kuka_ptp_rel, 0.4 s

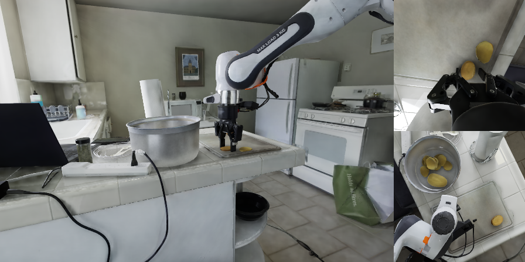R joints -4 24 11 -102 -5 126 -64, 647 70 15, -1 1 -100, -95 30 1, 62. Camera 219 692 243, 67 -71 -21, -73 -68 -3

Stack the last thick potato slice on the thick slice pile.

PTP_REL {A1 0.00, A2 -0.24, A3 -0.01, A4 -0.37, A5 0.07, A6 -0.02, A7 0.14}
GRIP(47.4)
